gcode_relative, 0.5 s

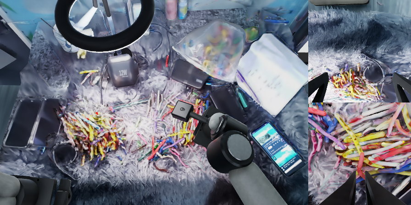R 483 -171 44, 9 22 -97, 91 -41 -1, 12. L 306 174 154, 3 -2 -100, 3 100 -2, 89. Camera 310 -79 683, 38 6 -92, 5 -100 -5

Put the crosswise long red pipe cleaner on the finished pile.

T1 G91 G1 X1.5 Y2.9 Z-14.4 A0.0 B0.0 C0.0 S12.5
